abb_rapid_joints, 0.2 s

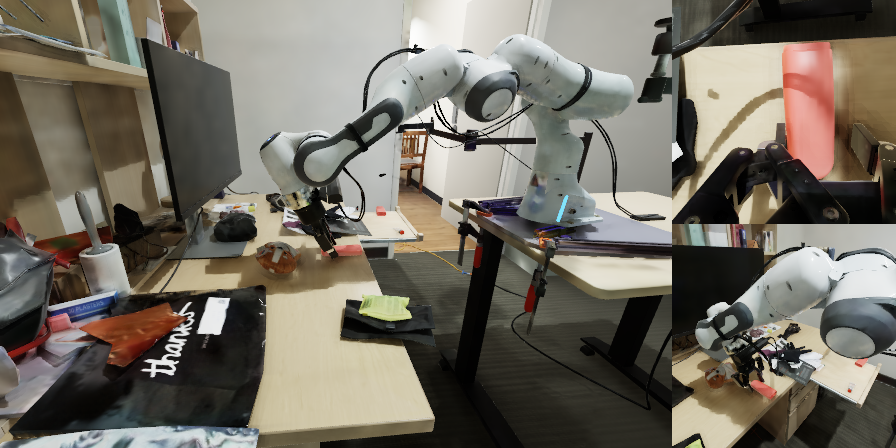R joints 17 72 -27 -57 22 98 -2, 639 3 20, -46 -9 -88, 5 99 -12, 58. Camera 740 813 397, -12 -93 -35, -99 13 0
MoveAbsJ [17.3,72.1,-27.4,-57.3,21.5,97.6,-1.5], vmax, fine, tool0;
g_MoveTo 58.1;

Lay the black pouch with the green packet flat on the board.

MoveAbsJ [23.3,63.0,-28.2,-69.8,21.8,102.3,0.5], vmax, fine, tool0;
g_MoveTo 58.0;
